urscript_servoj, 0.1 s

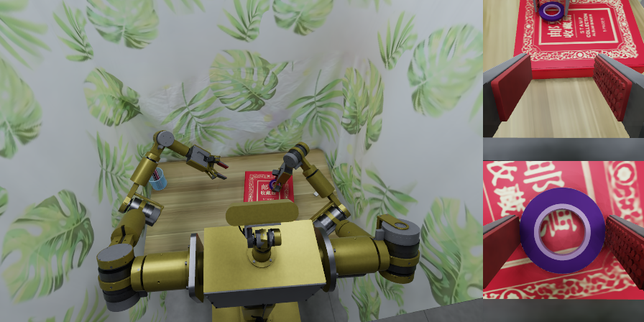R joints 141 -103 56 70 28 -105 154, 496 -152 76, 8 23 -97, 94 -35 0, 69. L joints -138 -82 125 -75 -75 88 59, 512 105 210, -13 -73 -67, -98 18 0, 53. Camera -193 46 1306, 57 -2 -82, -7 -100 -3
servoj([2.4579, -1.7989, 0.9859, 1.2131, 0.4818, -1.8286, 2.6851]) # right
rq_move(43) # right
servoj([-2.4016, -1.4340, 2.1902, -1.3076, -1.3124, 1.5296, 1.0325]) # left
rq_move(91) # left

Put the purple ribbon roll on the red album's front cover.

servoj([2.4518, -1.7969, 0.9838, 1.2167, 0.4804, -1.8241, 2.6794]) # right
rq_move(54) # right
rq_move(85) # left
